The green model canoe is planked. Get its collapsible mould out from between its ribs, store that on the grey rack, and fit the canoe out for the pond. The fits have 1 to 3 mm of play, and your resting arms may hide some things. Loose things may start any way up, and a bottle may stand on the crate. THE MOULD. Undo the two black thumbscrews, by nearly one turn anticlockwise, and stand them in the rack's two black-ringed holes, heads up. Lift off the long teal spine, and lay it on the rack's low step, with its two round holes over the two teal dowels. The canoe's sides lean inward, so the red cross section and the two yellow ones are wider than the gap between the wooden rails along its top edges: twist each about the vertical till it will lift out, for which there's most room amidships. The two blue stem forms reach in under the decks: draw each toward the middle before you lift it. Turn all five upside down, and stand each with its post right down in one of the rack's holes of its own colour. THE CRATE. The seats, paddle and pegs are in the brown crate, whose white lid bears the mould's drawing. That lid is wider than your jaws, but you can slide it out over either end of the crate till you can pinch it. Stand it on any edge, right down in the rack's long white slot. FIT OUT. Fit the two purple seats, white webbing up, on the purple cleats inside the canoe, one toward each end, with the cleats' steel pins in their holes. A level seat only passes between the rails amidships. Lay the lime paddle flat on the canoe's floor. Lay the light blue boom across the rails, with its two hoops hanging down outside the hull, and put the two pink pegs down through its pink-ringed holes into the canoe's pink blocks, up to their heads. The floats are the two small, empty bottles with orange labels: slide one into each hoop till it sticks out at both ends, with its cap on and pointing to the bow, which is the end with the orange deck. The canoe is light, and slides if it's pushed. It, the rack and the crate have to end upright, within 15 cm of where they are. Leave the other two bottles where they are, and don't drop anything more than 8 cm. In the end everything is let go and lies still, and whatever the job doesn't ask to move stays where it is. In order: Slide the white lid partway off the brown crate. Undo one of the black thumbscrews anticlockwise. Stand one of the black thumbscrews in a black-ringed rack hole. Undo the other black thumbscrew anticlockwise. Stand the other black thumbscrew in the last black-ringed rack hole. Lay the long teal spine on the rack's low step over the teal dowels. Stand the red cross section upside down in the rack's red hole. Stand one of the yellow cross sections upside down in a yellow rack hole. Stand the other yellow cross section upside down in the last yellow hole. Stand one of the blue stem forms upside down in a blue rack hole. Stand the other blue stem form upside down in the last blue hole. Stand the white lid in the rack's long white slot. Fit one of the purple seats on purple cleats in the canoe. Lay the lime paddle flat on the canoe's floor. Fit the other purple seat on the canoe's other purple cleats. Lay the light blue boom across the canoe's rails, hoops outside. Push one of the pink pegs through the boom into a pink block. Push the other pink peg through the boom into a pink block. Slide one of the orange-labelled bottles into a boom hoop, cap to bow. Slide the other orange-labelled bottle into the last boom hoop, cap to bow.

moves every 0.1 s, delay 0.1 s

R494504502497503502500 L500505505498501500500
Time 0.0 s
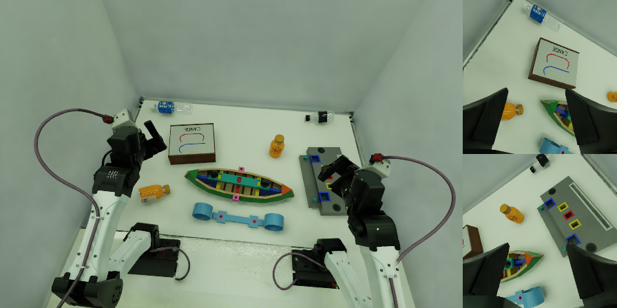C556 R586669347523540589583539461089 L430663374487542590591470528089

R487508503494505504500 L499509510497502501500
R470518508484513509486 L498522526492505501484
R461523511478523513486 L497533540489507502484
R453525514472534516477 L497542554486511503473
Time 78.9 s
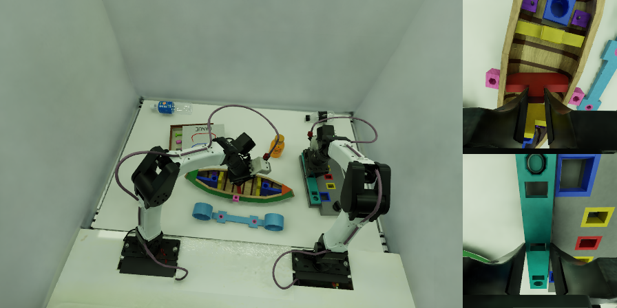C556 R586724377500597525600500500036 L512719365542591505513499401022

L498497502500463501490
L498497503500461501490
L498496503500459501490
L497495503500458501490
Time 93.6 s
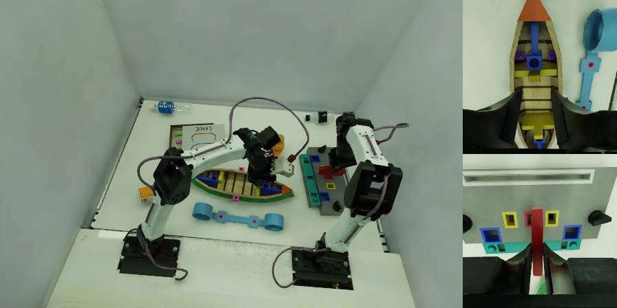C556 R605707373534594496500496400014 L530706361543590492481501402043

R512500509504499491490 L497511500499499503500
R511497507503499492490 L496511499498499503500
R511496505502499492490 L496511499498499504500
R510496504501499492490 L496510498498499503500
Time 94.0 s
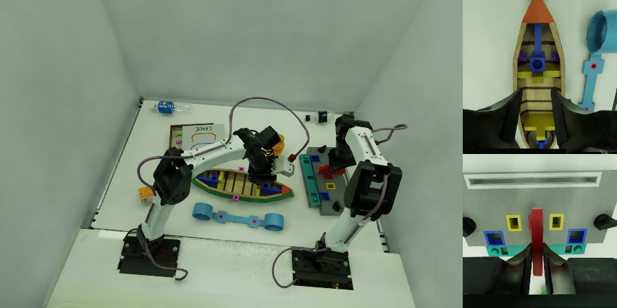C556 R605708374535594498500498400014 L530706361544590493480502402043

R510496503501499492490 L497509498498500503500
R509496503501500493490 L497508498498499503500
R507496502501500495490 L498507499
R505497501500500497490 L498507499
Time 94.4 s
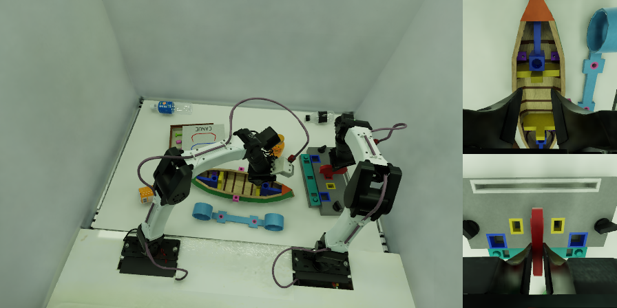C556 R607708375540592499500499400014 L530707361543590493481502402043

R502498500 L498506499
L498503499
hold
hold
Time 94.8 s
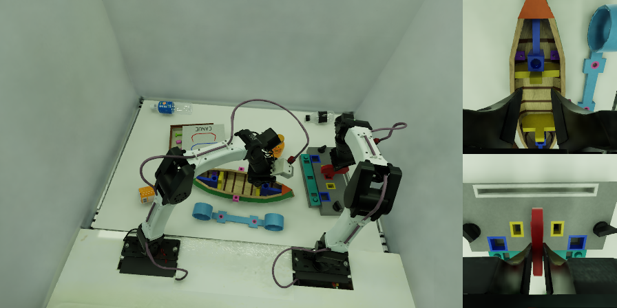C556 R608708375542591499500499400014 L529709361541591492481500402043

hold
L501498500
L501498500
R499499502 L501498500
R500499502 L501498501
R500499502 L501498501
R500499502 L501498501
R500499502 L501498501
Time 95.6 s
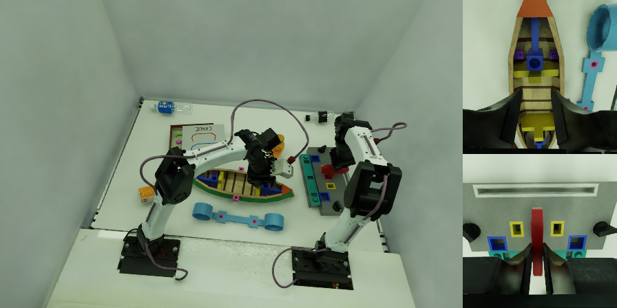C556 R608707375542591499500499400014 L529709360541591492481500402043

R500501502 L503503501501499500500
R499504501 L504509502501497501500
R499506501 L504513502501497501500
R499507500 L504518502501497501500
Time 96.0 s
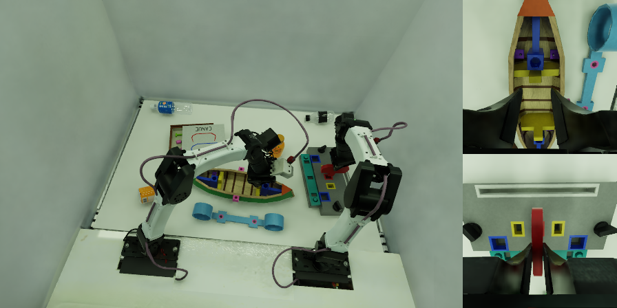C556 R608707375542591500500499400014 L529709361540591493483500402043

R499508499 L504521501
R499509499 L503523499
R499510498 L503522499
R499511497 L504520499
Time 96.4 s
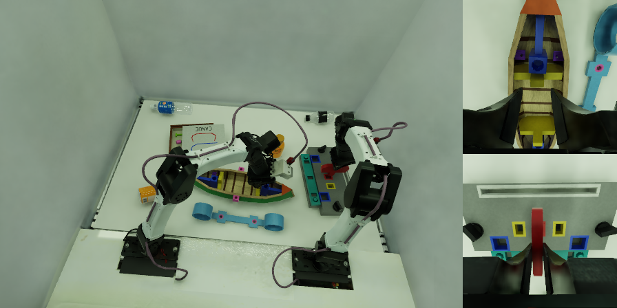C556 R608707376542591500500500400014 L529713361539592494485500401043

R498511496 L504515499
R498511496 L504511499
R498512495 L503509499
R498512494 L503508498
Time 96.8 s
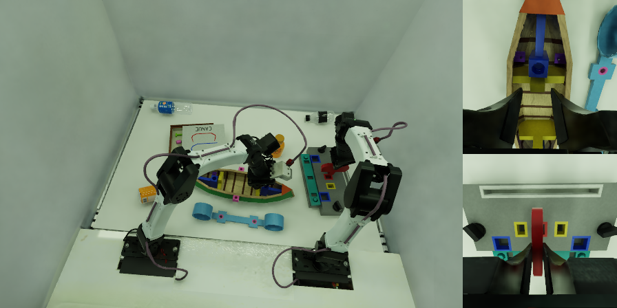C556 R608707376542591501500501400014 L530716362540592495485500401043

R498512494 L502508497
R498510495 L501508497
R499506498 L501507497
R499503500 L501505498
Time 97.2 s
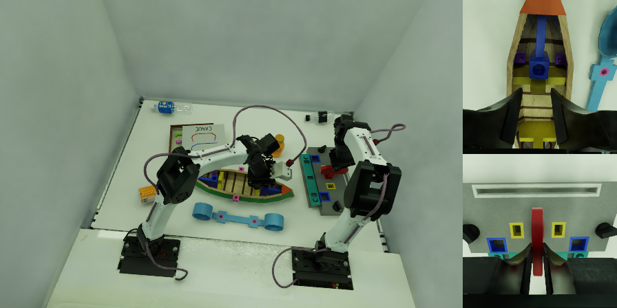C556 R608709375542591500500499400014 L529717362540592495485500401043

R499503500 L502502498
R499503499 L502500499
R499502499
R500502499
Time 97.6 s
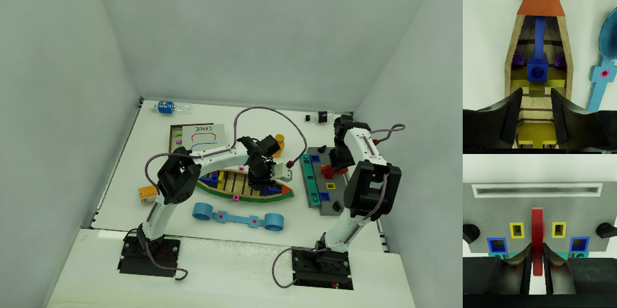C556 R608709375542591500500500400014 L530718361540592494485501401043

hold
hold
R499502500 L499500500500500500460
R499502500 L499499500500500500460
R499503500 L499499500500500500470
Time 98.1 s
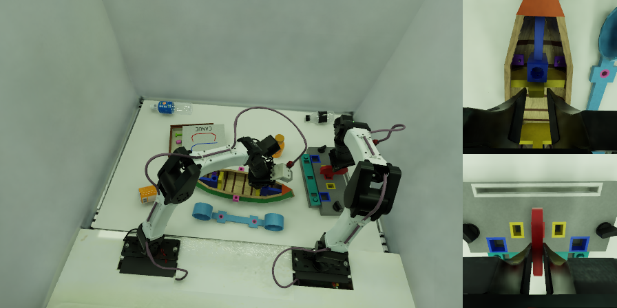C556 R608709375541591500500500400014 L530718361540592494485501401022

R499503500 L500499500500500500479
R499504500 L500499500500500500479
R500504500 L500499500500500500479
R500504501 L500499500
R500504501
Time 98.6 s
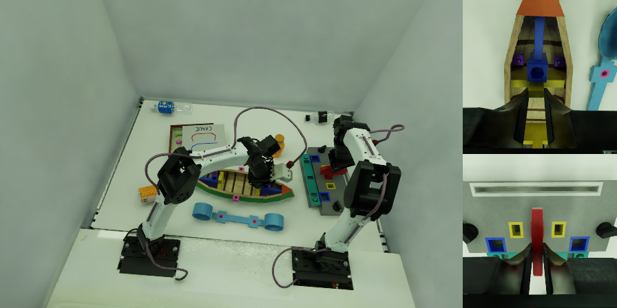C556 R608710375541591499501499400014 L530718361540592494485501401022

R500504501
R500505501
R500506501 L496499500
R500507501 L492499501500500499490
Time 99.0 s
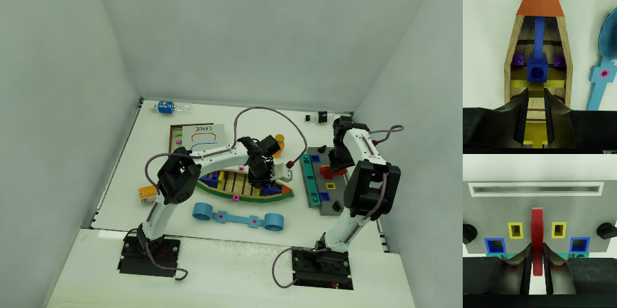C556 R608711375541591499501499400014 L530718361540592494485501401022

R500506501 L488499501
R500504501 L484498502499500498490
R500503501 L481498502498495498490
R500502500 L478499502498490499490
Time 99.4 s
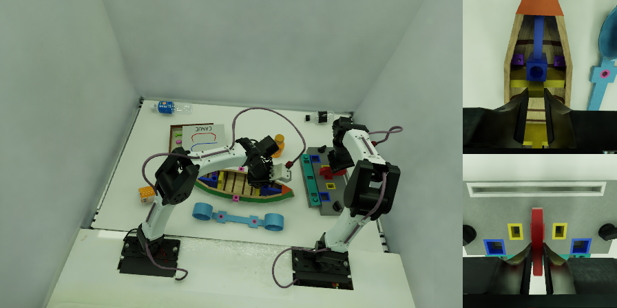C556 R608712375541591499501499400014 L530718361542591495485502401022

R500502500 L475499503498484500490
L474499503498478501490
L475498505498473502490
L475498506499469502490
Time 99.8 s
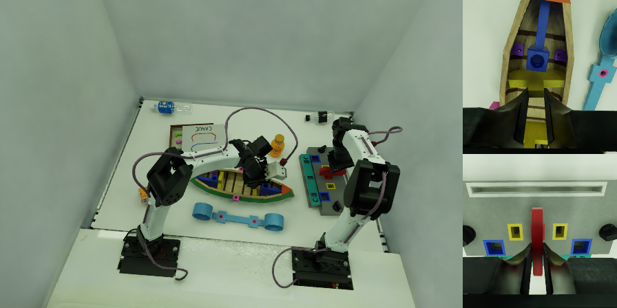C556 R608713375541591499501499400014 L525718361545589499497501400022

L475498507499466502490
L475498508499463502490
L475497508499460502490
L476497508499459501490
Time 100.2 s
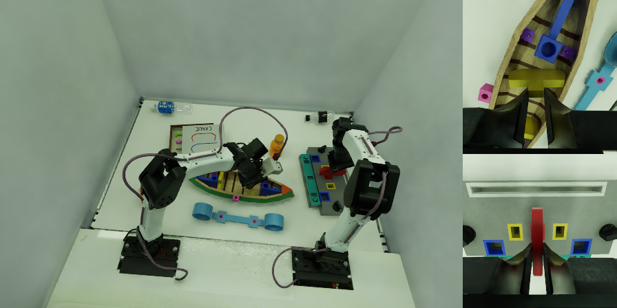C556 R608713375541591499501499400014 L521718362542590511528499404022

L477496508499457501490
L479495507500457501490
L481494507500455501490
L483493505500455501490
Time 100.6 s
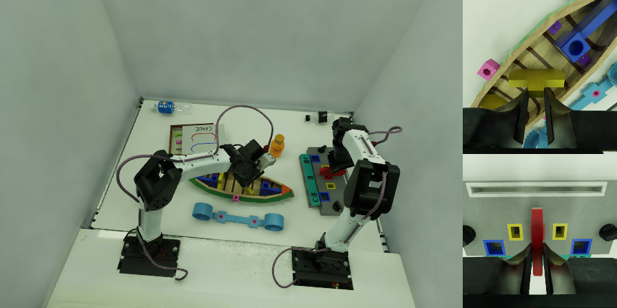C556 R608713375541591499501499400014 L517718364534590525562498421022

L485487502500460501490
L487482501500466501490
L489472500500477501490
L493462502502485500490
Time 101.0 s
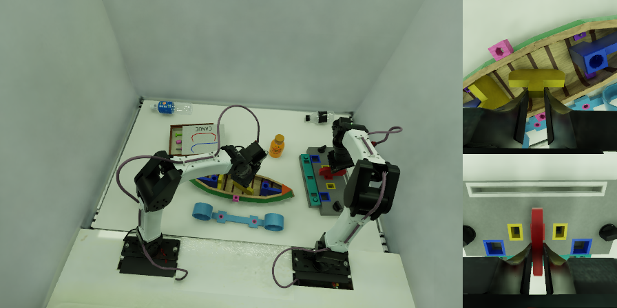C556 R608713375541591499501499400014 L513717363522592532584500445022

L499449505504492498490
L499440505504495498490
L498437503504497498490
L496437502503497498490
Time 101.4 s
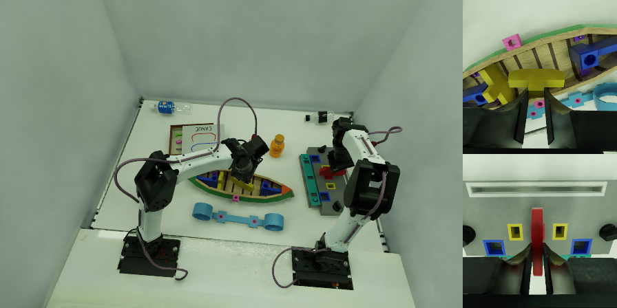C556 R608713375541591499501499400014 L514706365521592534586499450022

L494450499503498499490
L492460498
L492474498
L494479499
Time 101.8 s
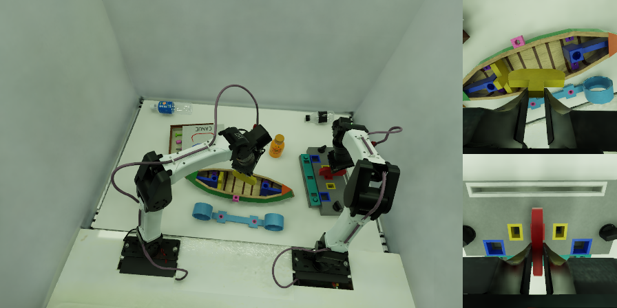C556 R608713375541591499501499400014 L514697364521592534587499450022

L497481501503499499490
L499481503504499498490
L500481504504499497490
L501482504504499497490
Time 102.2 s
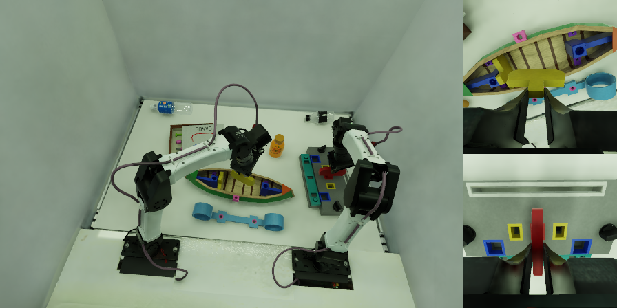C556 R608713375541591499501499400014 L513696364519592533587500450022

L501483504504499497490
L500486503504499498490
L499491501502499498490
L499496500
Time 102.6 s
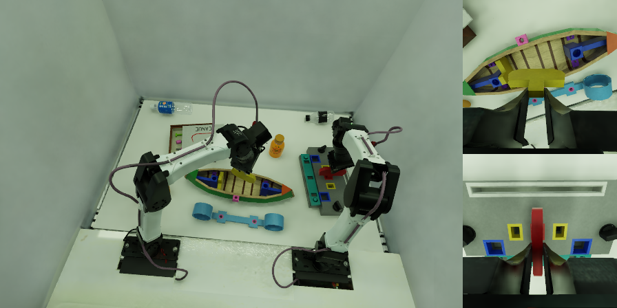C556 R608713375541591499501499400014 L513693365520591536587500451022

hold
L500503500
L500503500
L500503500
L500503500
L500503500
L500502500
L500503500
L500502500
L500502500
R500503501 L500502500
R500506501 L500502500
R500509500 L506502502497500497490
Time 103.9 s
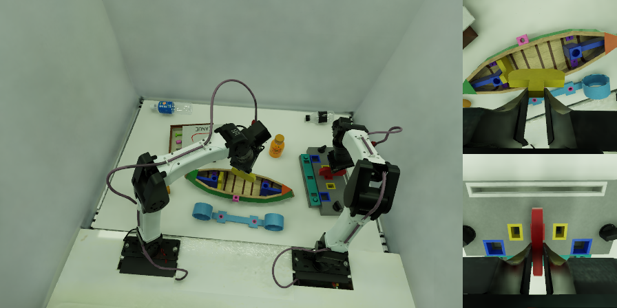C556 R608713375541591499501499400014 L513692364521591537587500451022

R500512500 L512501504495500494490
R500511501 L530499510488500483490
R500510502 L546496517482500474490
R500506502 L562494524476500465490
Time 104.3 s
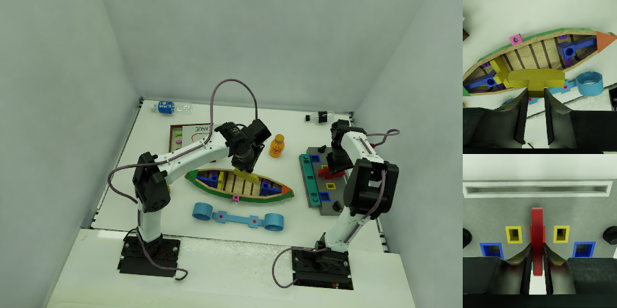C556 R608716375541591499500499400014 L518691365530591529587487452022

R500503502 L572493525472502459490
L579490521470503455490
L582486518469504452490
R500500500501500500514 L583480517469505450490
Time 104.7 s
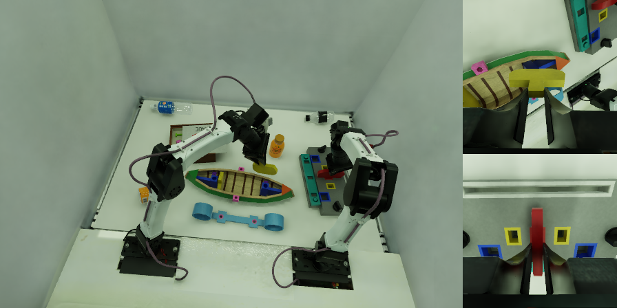C556 R607717375541591499500499400014 L536693374559580508577447465022

R500500500500500500514 L583474518469505448490
R500500500500500500514 L580470519471505448490
L575467519472505449490
L563464516477505455490
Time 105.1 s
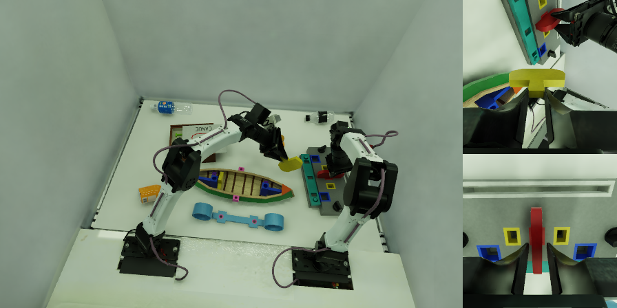C556 R607718375541591499500499400027 L556694379584554491553416486022

L552461515481505459490
R500492501 L535460510488505467490
R500485501 L524461506493505474490
R500471501 L513467500498505482490
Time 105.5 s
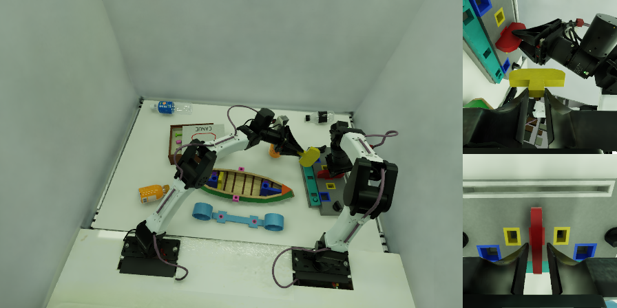C556 R607717375541591499500498400028 L571691385597521484522403509022

R500459502502500501500 L507473497501505487490
R495456500505505512500 L503482495502505491490
R490459495506509524500 L502489495503505494490
R483465491508513537500 L502492495503504495490
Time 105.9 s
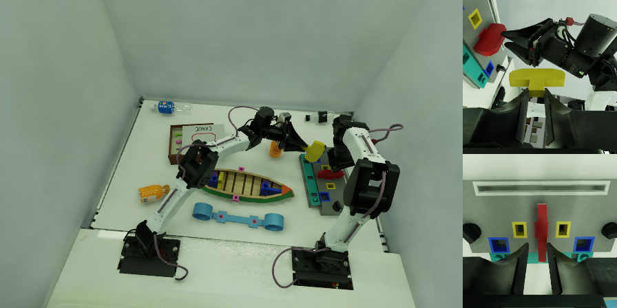C556 R606709377535594501499501400028 L573686386598513483515402510022

R481467489511517545500 L502494496503504496490
R475468490513518549506 L502497496503503496490
R470466493515517552506 L502499497502502498490
R467465496516517553507 L501501498
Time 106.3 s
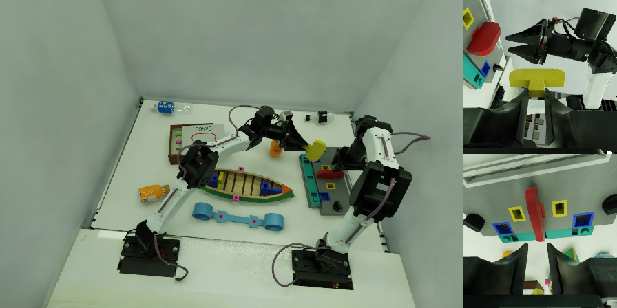C556 R605705374501600504482505402031 L573684385598510481512401508022

R466465496516517554500 L501501498
R465466495515517555500
R465463496516518555500
R468460498517518554500
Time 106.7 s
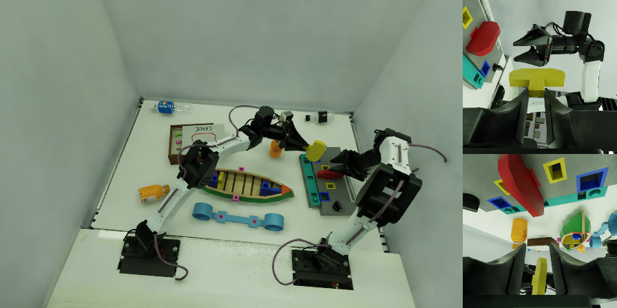C556 R598701372454586521460501408036 L573684385598509480511401507022

R472458499517519553500
R478458502517517546500
R483459504517516540500
R490462506515513530500
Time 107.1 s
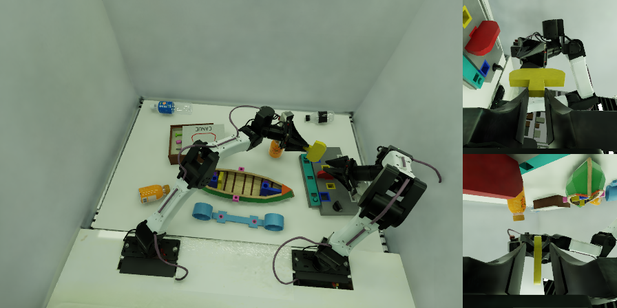C556 R590696370427557537448488415036 L573684384597509480511401507022

R495465506513511522500
R501470506511509514500
R503474504509507510500
R503478503507506507500
